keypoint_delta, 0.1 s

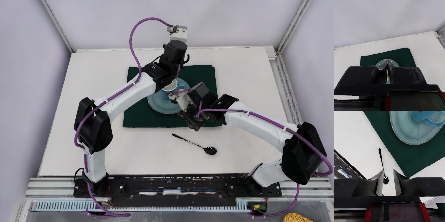R 75 826 402, -42 85 30, 56 -2 83, 31. L 15 688 633, 14 36 92, 98 5 -17, 3. Camera 957, -3 87 48, 100 3 0

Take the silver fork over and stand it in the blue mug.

R466531491557529447554531459 L500535512495520492504521491
